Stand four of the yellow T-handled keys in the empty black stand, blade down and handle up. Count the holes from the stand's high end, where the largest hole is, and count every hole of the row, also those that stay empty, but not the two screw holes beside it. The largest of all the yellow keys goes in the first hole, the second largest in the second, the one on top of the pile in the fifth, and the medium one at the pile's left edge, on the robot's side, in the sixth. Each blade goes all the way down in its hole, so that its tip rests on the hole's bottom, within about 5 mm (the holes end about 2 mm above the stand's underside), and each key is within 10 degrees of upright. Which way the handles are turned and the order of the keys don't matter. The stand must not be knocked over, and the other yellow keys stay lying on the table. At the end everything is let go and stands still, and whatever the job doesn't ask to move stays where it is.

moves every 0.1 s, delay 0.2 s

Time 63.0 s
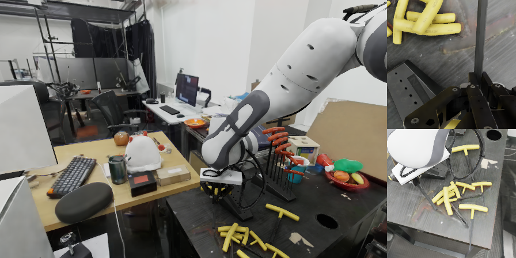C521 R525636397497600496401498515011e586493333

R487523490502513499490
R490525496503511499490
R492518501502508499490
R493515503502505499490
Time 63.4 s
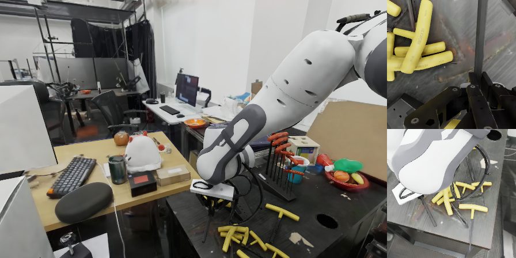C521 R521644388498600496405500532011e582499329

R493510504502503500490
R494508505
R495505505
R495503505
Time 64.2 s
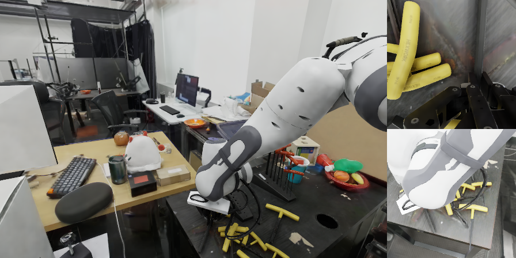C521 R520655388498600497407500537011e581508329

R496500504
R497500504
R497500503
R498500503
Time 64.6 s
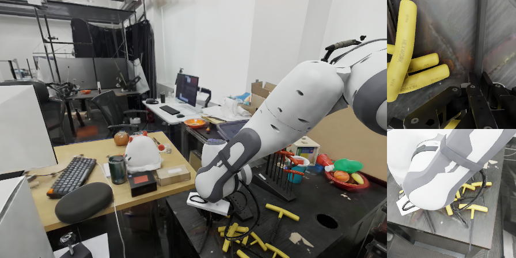C521 R519655388498600498407499537011e581510329

R498500502
R498500502
R498500502
R499500502
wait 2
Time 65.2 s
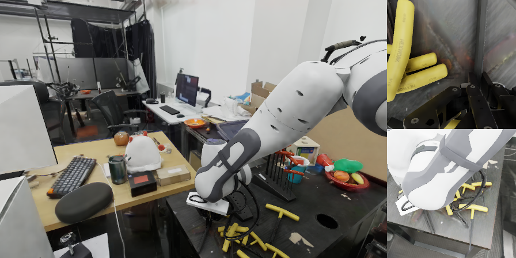C521 R519655388498600498407499537011e581510329

R500500501500500499518
R500500501500500499518
R501500500500500499517
R502500499500500499508
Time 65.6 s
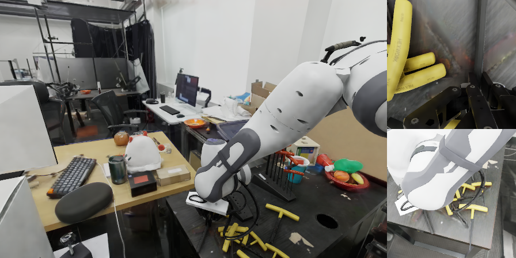C521 R519655389498600498407499537011e581510329

R502499498
R502499498
R502499498
R502499498
R502499498
R502499498
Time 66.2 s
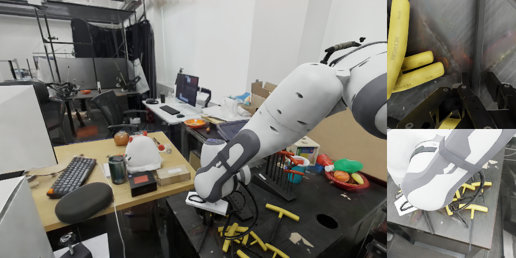C521 R518656389498600499407498538029e581511329

R502499498
R501495496492500502500
R500491494484500505500
R498489491478499508500
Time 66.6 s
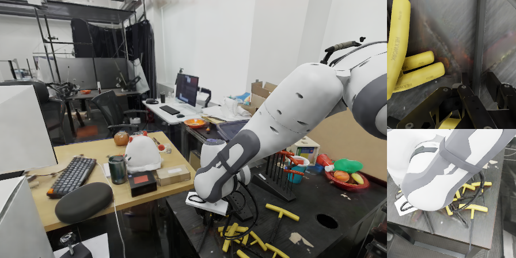C521 R519656389498600498407499538029e581511329

R495486489474499511500
R492485487473498513500
R489485486473498514500
R486486487474499515500
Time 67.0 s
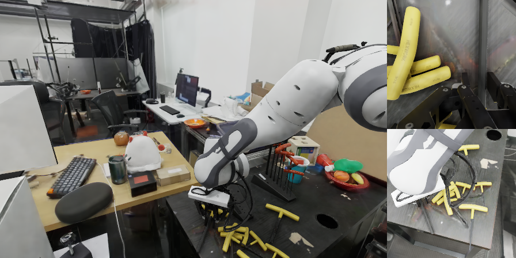C521 R520655386494598480408503539029e585511336

R485490488475499515500
R486494494483499512500
R486500497484499512500
R486502498482499512500
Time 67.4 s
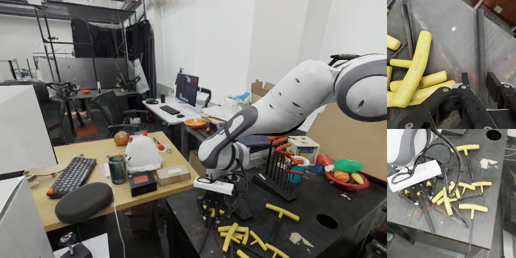C521 R519652381485588454408504539029e591514347

R487504500486499510500
R489507506492500509500
R490507509497501507500
R490504507500500506500
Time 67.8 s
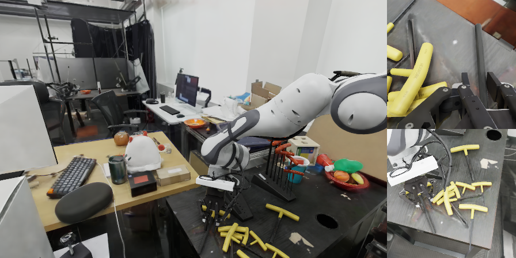C521 R518653378480578441407505537029e596523351

R489501507501500505500
R491501506501500504500
R493501506501500504500
R494501506501500503500
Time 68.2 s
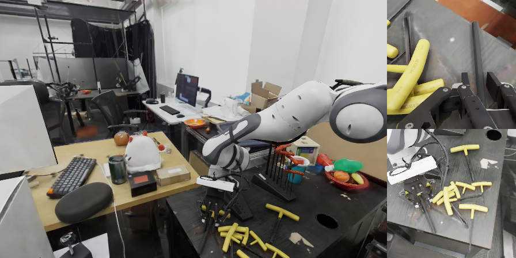C521 R517654379478576439407503538029e598528352

R495501506501501503500
R496501505501501503500
R498501505
R499501505
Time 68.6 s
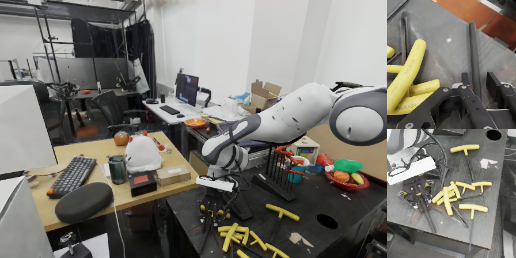C521 R516655379477575439407502537029e598530352

R499501504
R499501503
hold
hold
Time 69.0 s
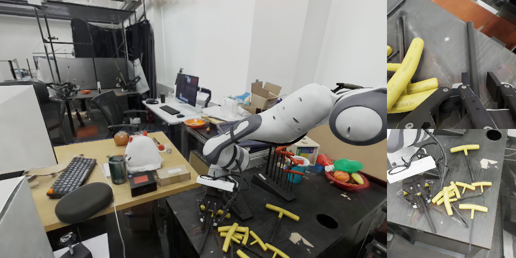C521 R516655380475575439408500538029e599531352

hold
hold
hold
R501501500501499499472
R501501500501499499472
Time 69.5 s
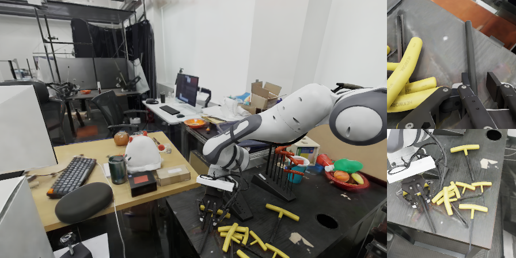C521 R515655380474575439408500538029e599531352

R501501500501499499476
R502501499501499499486
R502501498501500499490
R502501498501500499490
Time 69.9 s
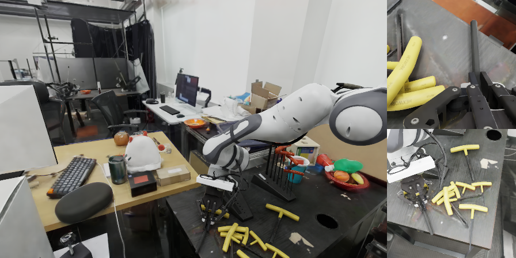C521 R515654380474575439408499538011e599530353

R502501498501500499490
R502501498
R502501498
R502501498
R502501498
R502494498
R502487498
R507470503504499499490
R513453507506497498490
R519445510512495497490
R525442511517493496490
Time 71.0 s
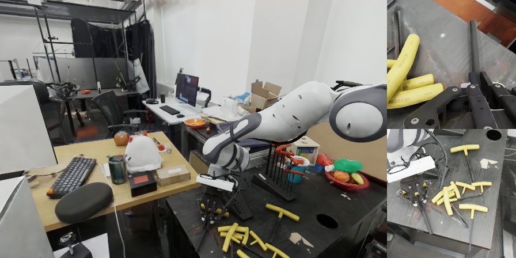C521 R515654382474577442408497539011e598527352

R532444512522492494490
R538447510524492493490
R543449511524492493490
R546450513524492494490
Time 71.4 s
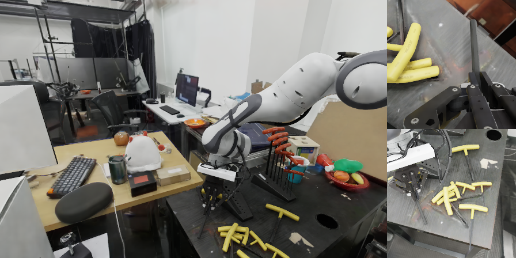C521 R517643390477587457406491533011e595508351

R549451516524492494490
R550452519524492495490
R549453520524493495490
R547454520524493495490
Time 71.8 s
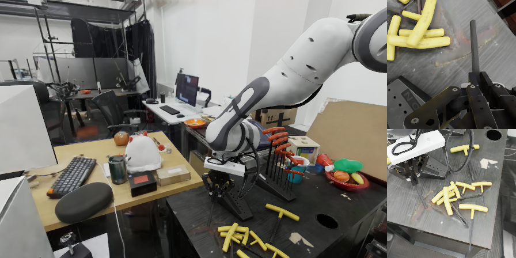C521 R524633398483597481403488522011e593490343

R546456520524493495490
R544458520524493495490
R542461520524493496490
R540463521524493496490
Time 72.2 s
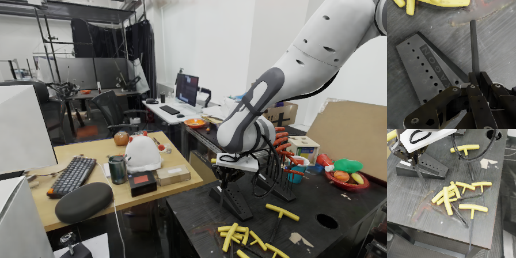C521 R534623407487599507402487511011e592479336

R537467521523493496490
R534469521523493496490
R530473520524493496490
R527476520524493496490
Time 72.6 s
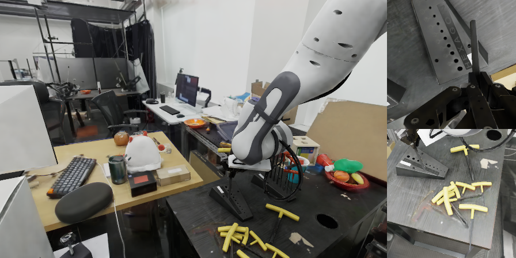C521 R543615415489594533401488500011e591475328

R522482519525493496490
R518487519526493496490
R513492518526494496490
R509496517527494496490
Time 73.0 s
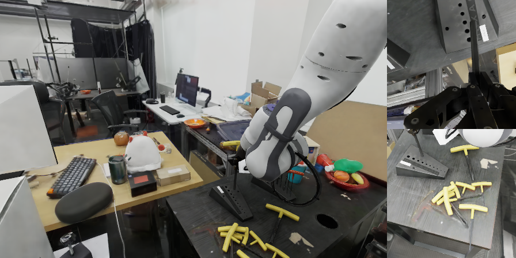C521 R548610420488585552401491491011e588476323

R501503518520497498490
R494507518513499499490
R490507520506502501490
R489503522504503502490
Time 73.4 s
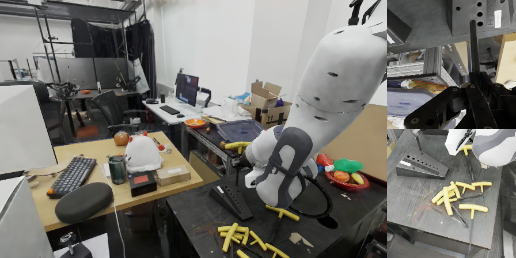C521 R551611423486570570402500481011e580489315

R490499521502503502490
R493499518501504502490
R495500515500504501490e497510497
R497501514499504501490
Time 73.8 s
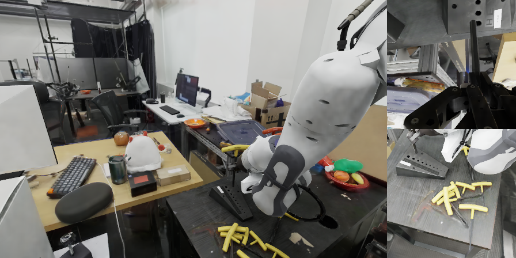C521 R547615426485566573402501479011e578497314

R498502513499504501490
R498501511499504501490
R498500511499504500490
R498499511499504500490
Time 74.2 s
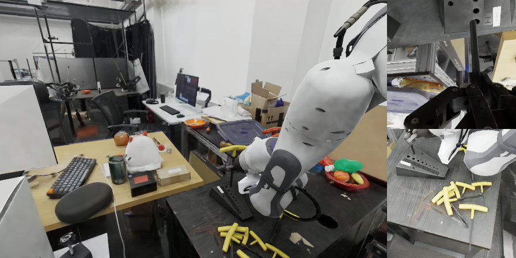C521 R546616427484566574402500479011e577501314

R499497510499504500490
R500496508499504500490
R501495507498504500490
R502495507498504500490
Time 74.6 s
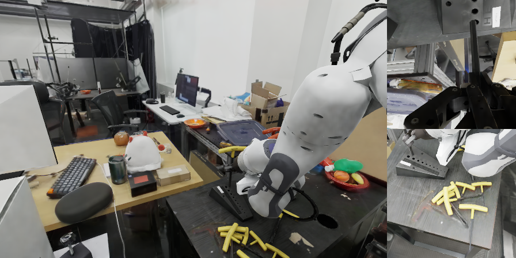C521 R545618428484565574402500479011e577503314

R502494507498504501490
R503494507498504501490
R502494505499503500490
R502496503e500497496
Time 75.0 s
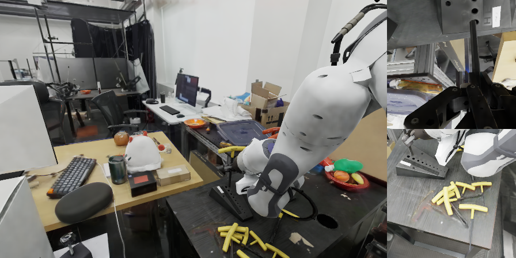C521 R545618429485566574402500480011e577503314

R500497500
R500499498
R501500497
R502501498
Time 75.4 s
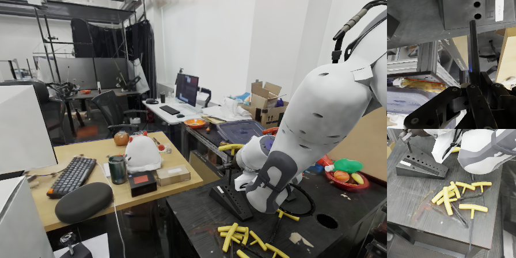C521 R545616431486566574402500482011e577503313

R503501499
R503500499
R502499500
hold
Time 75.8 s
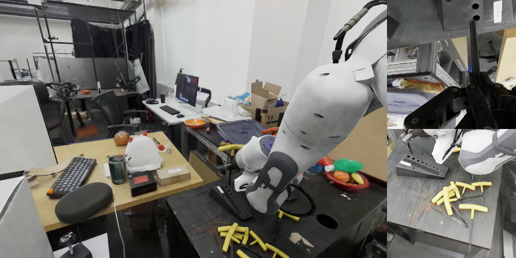C521 R545617430486566574402500482011e577503313

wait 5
R498501500
R497503502
R496505503
R494507504
R493509505
R492511506
R492513506
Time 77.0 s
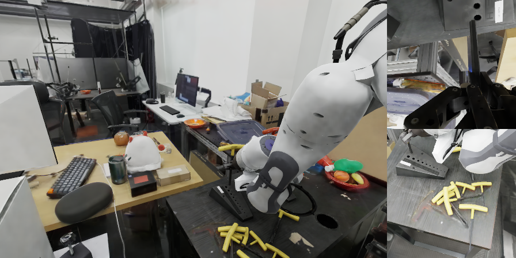C521 R545616430487566574402500482011e577502313

R493514507
R494514508
R495513508
R495512509
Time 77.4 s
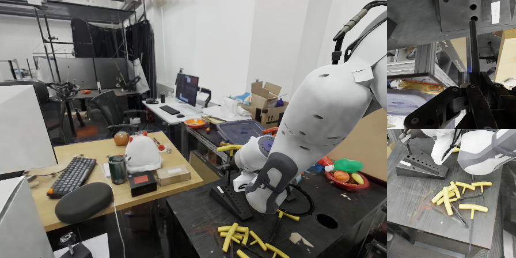C521 R544617430486567573402500482011e577503313

R495512509
R495512509
R495512509
R496512508
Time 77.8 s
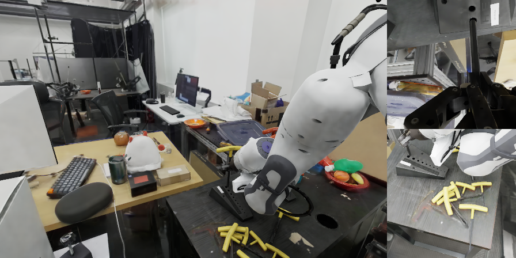C521 R543619431486567573402500482011e576505313

R497512508
R497511508
R498510508
R498509508
